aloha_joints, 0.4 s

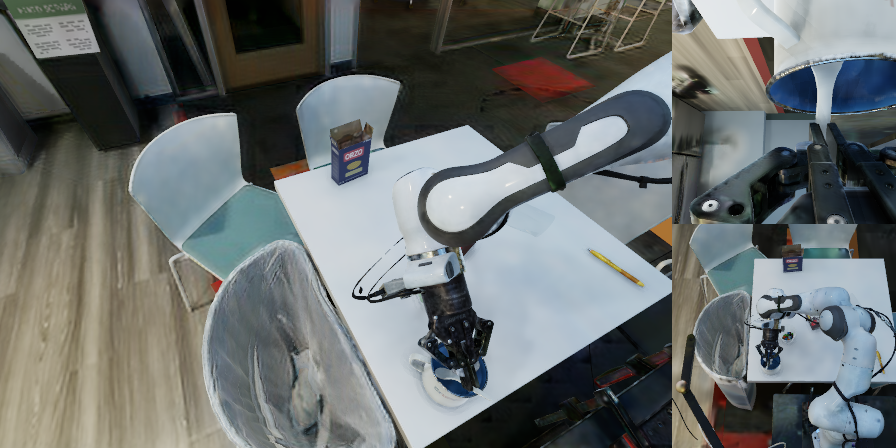R joints -12 54 42 -105 -2 101 -143, 329 294 114, -81 10 -57, -11 -99 -2, 8. Camera 286 562 672, 59 -29 -76, -43 -90 2
[-0.209, 0.948, 0.728, -1.834, -0.030, 1.762, -2.503, 0.09]

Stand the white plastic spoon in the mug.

[-0.182, 0.939, 0.705, -1.828, -0.061, 1.759, -2.491, 0.00]
